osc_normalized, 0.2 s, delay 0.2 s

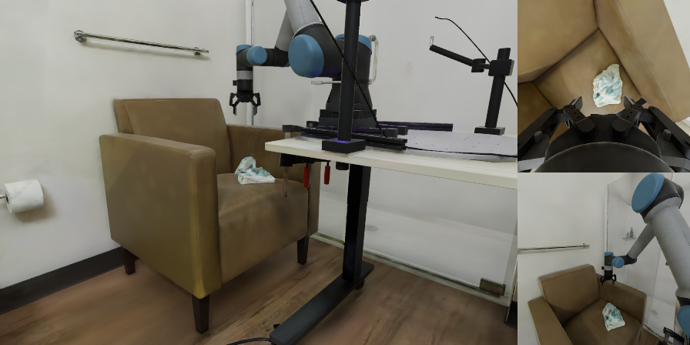R 564 -81 -17, 0 0 -100, -57 -82 0, 85. Camera -488 986 70, 65 -72 -24, -74 -67 0

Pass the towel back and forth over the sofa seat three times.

[-0.023, 0.020, -0.258, -0.003, -0.004, 0.020, -1.00]
